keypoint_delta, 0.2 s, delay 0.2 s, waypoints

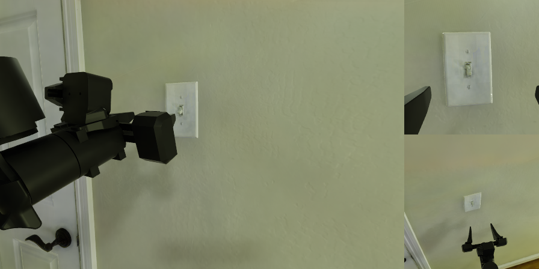R -91 13 335, 43 -28 86, 90 2 -44, 86. Camera 393, 0 12 99, 100 -1 0

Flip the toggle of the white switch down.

done
